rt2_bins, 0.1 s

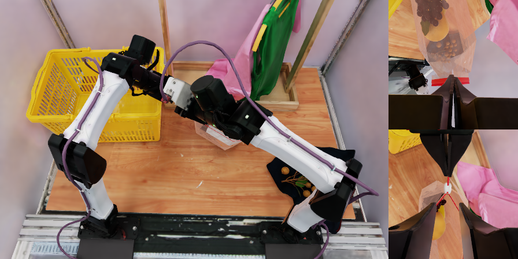R 297 17 327, 67 52 -53, 74 -41 53, 30. L 346 60 294, 25 -57 -79, 74 -42 53, 2. Camera -167 0 971, 51 3 -86, 3 -100 -1

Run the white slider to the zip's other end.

0 129 130 126 128 128 128 165 128 128 128 128 128 128 255
